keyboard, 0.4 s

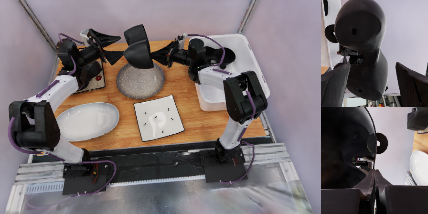R -39 576 564, -92 0 40, -1 100 -2, 2. L -165 511 550, 80 -6 60, -8 -100 0, 68. Camera 847, -1 88 47, 100 1 0

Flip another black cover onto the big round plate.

R> x2 L> d4 f13 s1 k1 q1 l8
